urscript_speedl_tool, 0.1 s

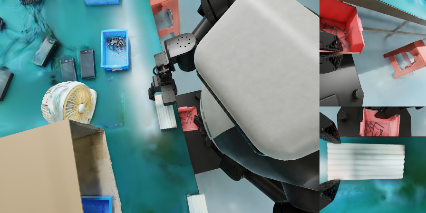R 14 842 216, 1 97 -23, -98 -4 -19, 73. L 195 952 143, -35 65 67, 92 39 10, 3. Camera 872, 0 98 20, 100 0 0

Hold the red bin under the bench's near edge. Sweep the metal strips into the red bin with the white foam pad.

speedl(in_tool([-0.018, 0.156, -0.009, 0.00, 0.00, 0.00]), a=5) # right
rq_move(118) # right
speedl(in_tool([0.000, 0.000, 0.000, 0.00, 0.00, 0.00]), a=5) # left
rq_move(255) # left
